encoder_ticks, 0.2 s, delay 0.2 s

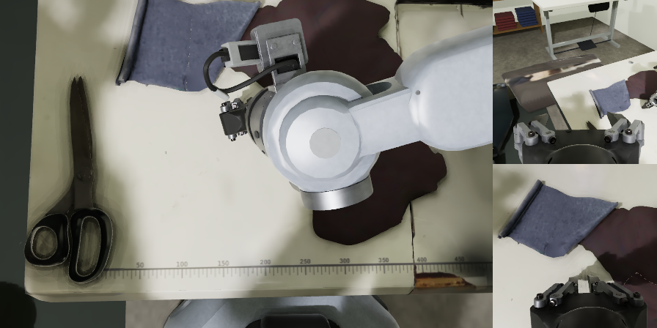R joints -153 -88 99 104 151 4 67, 373 140 11, 36 11 -93, 29 -96 0, 16. L joints 134 -51 -110 -124 -52 33 49, 300 433 223, 74 -34 -58, -42 -91 0, 90. Camera 158 210 720, 19 -10 -98, -2 -99 10
309,1051,3175,3235,3763,2097,2807,16,3571,1464,795,637,1455,2421,2610,90

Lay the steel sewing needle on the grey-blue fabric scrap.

285,1056,3186,3233,3738,2088,2822,0,3571,1464,795,637,1455,2421,2610,90
